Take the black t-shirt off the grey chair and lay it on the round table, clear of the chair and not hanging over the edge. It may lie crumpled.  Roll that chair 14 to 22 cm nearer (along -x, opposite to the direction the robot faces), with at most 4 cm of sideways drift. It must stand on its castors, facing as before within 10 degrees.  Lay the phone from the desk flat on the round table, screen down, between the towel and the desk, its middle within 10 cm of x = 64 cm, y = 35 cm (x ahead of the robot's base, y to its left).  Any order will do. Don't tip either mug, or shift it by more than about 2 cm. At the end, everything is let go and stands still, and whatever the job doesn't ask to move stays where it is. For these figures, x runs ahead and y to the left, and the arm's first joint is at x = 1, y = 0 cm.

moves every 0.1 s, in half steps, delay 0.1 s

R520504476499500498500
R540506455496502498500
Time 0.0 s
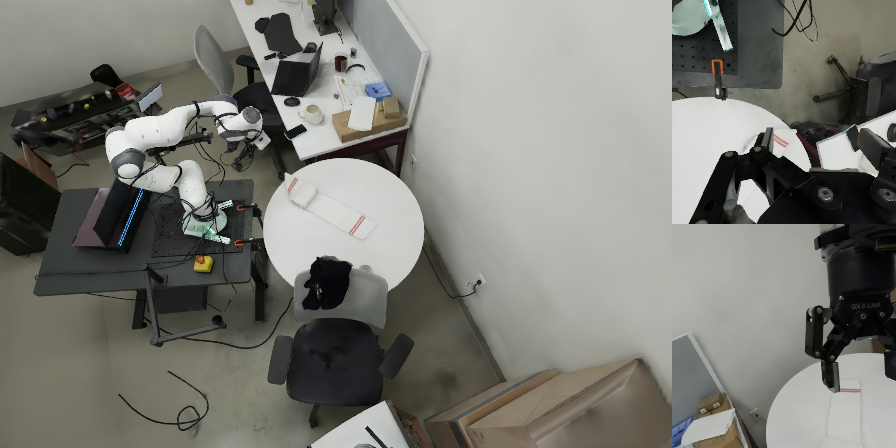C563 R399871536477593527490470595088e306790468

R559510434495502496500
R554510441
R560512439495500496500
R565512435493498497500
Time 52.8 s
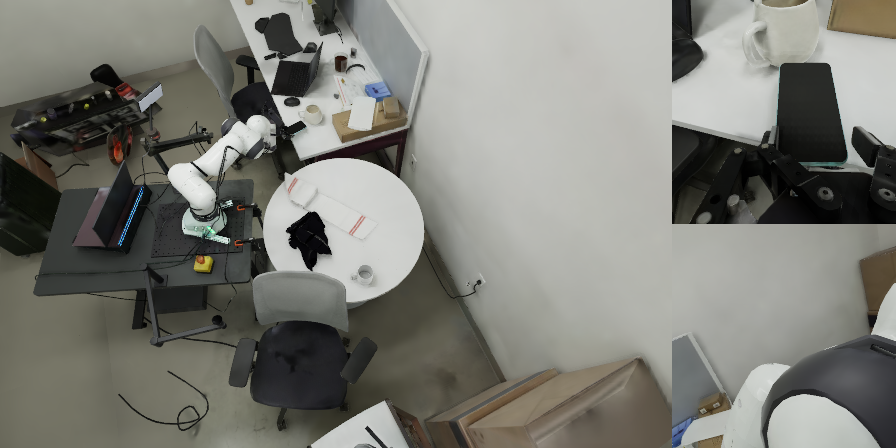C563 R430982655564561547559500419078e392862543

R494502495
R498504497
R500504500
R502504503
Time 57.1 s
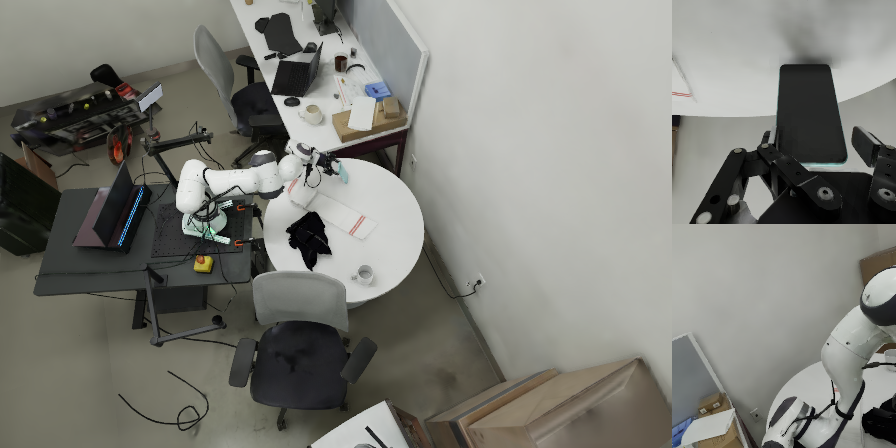C563 R509970576585551490512500599078e423863493

R450534515502496520490
R440540515502494523490
R435548516503494525490
R433554515502494528490
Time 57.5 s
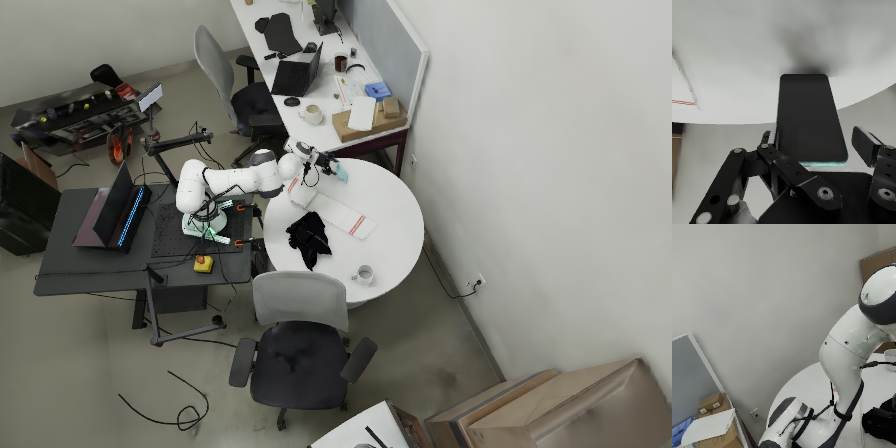C563 R505972577582556489513500599078e423863494

R436558513502494528490
R439558511502494528490e500506497
R444562510501492529490e500510497
R448564509501492529490
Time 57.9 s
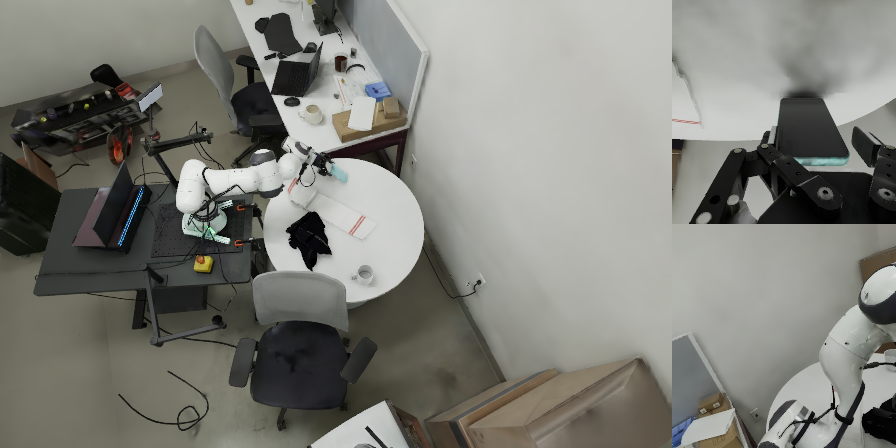C563 R498978578576564491513499599078e423863494

R454562508499492527490
R460562509501494526490
R464562508500494524490
R470560509500494522490e497526507
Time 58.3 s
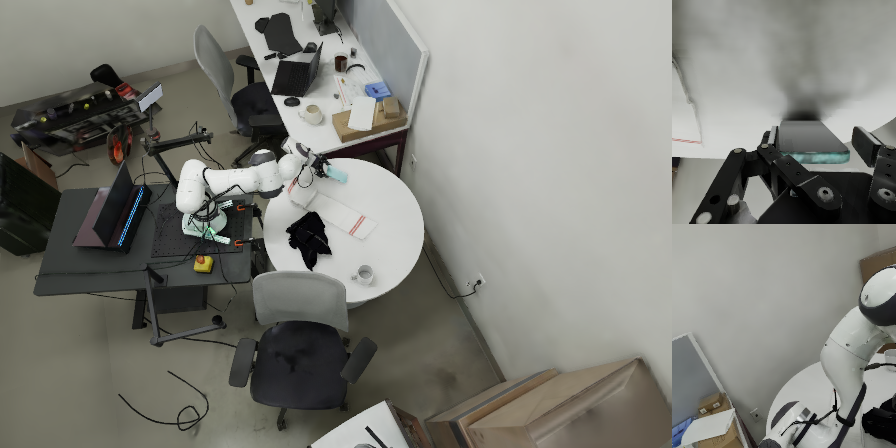C563 R493983578571570492512499599078e423863493

R476558507500494522490e497524509
R480552507501494519490
R486544508499494516490
R489538508499494513490
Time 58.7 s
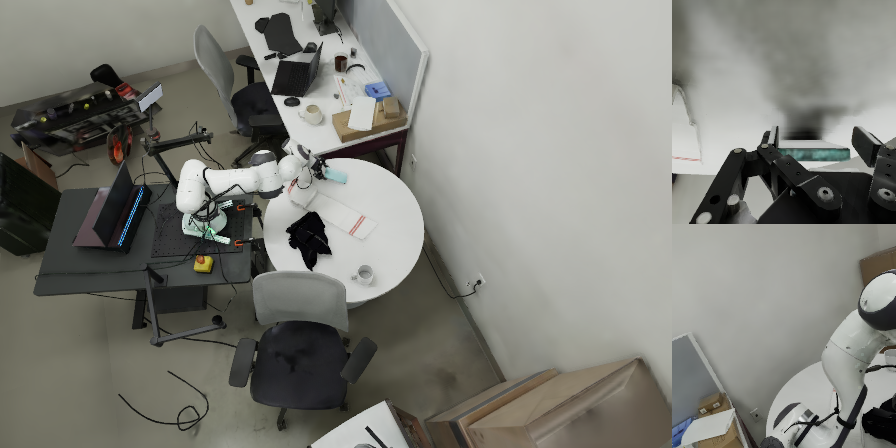C563 R490988578565575493512499599078e423865494

R490534510498494511490
R492530510500494510490e495512518
R492526510499494508490e495510518
R495522511497494507490
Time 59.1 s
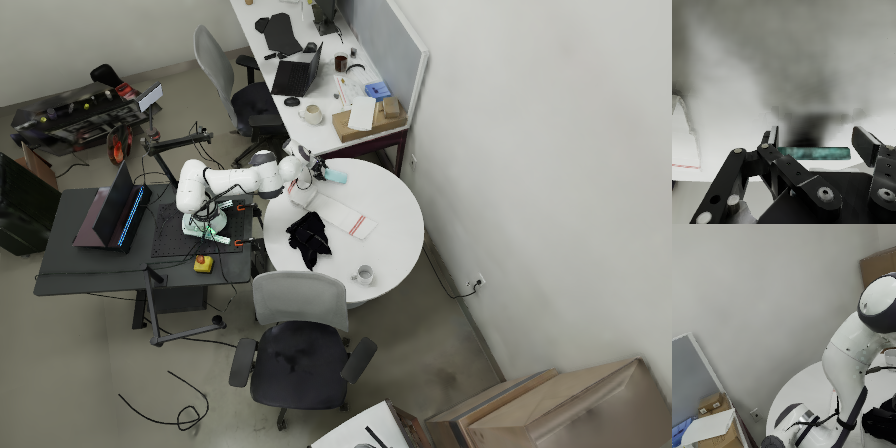C563 R490991578563578493512499599078e423866494

R497514509498494504490
R497512509498494504490
R497510509498494504490
R497508509498494504490
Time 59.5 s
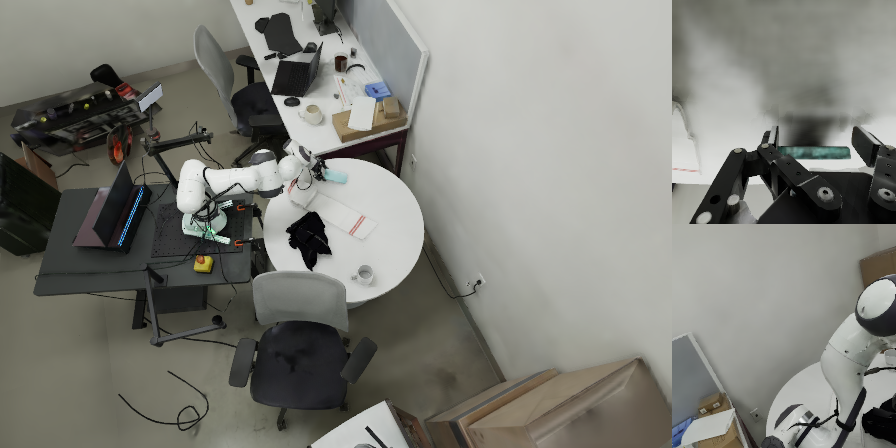C563 R489992578562578493512500599078e423866496

R496506508
R496504505
R498504504
hold
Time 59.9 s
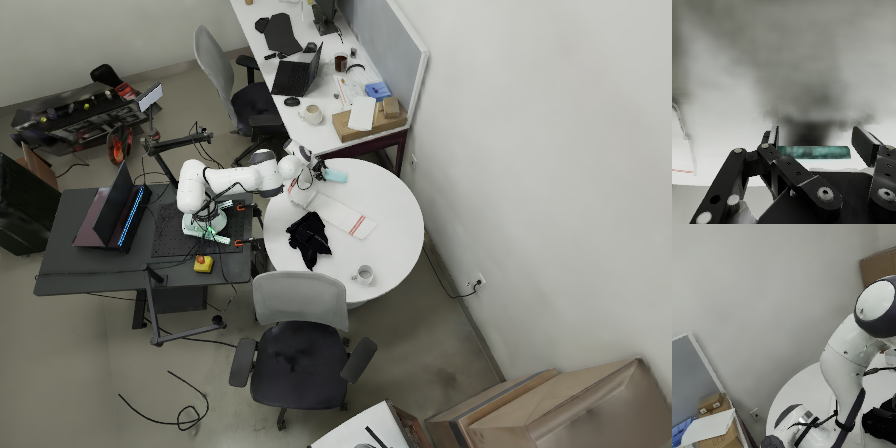C563 R489992579561579494510501600078e423866496

hold
hold
hold
R499502498501500502514
R499502498501500502510
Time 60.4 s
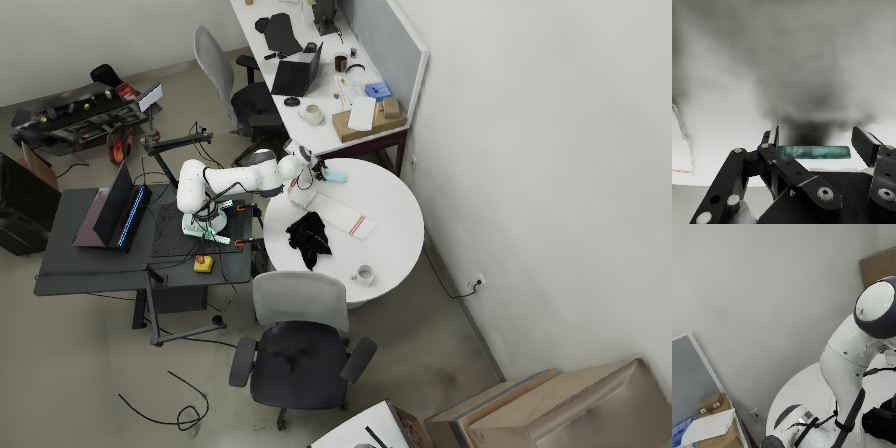C563 R489992579561579494509501600078e423866497

R499502498501500502510
R499500498500502500505
hold
hold
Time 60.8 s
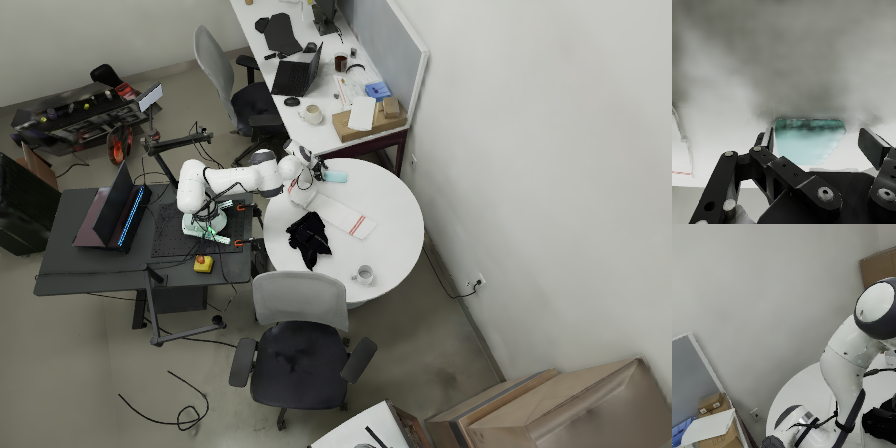C563 R489993580561579494509500600088e423866496

R502496499
R502496499
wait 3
R495480496
R489462495
R482438495
R474418491
R471390486
R466370482
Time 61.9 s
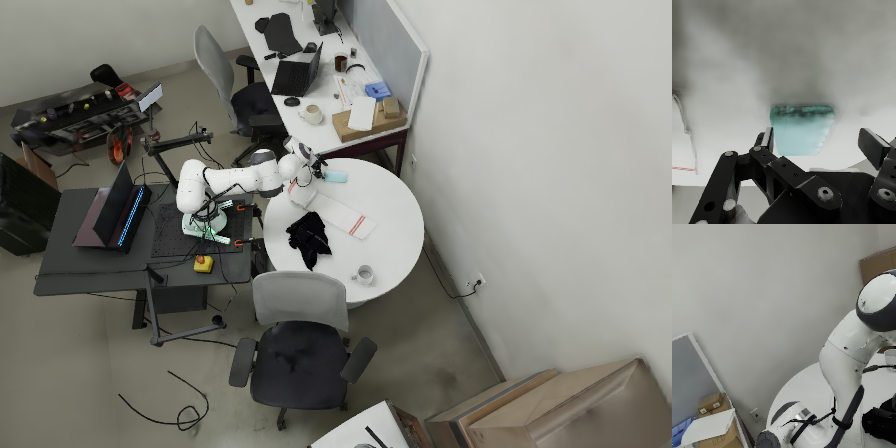C563 R488985582560580494512498599088e423861494

R462356478495496496500
R457352474495496496500
R465390471493496497500
R473432468492496496500
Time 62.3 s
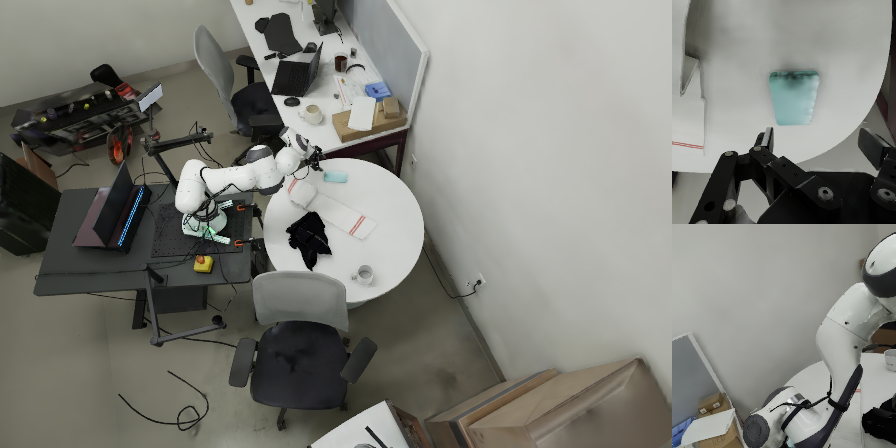C563 R484966583560580495512497599088e423850490

R481468469492496496500
R484488474493496497500
R488494479496498498500
R492494481
